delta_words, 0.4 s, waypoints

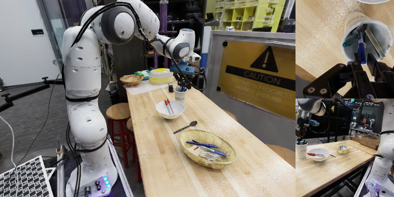R 210 385 908, 4 97 23, -88 -8 47, 20. Camera 543, -3 46 89, 100 6 0

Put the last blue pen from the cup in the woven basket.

R down 7 away 6 cw 1 close 1
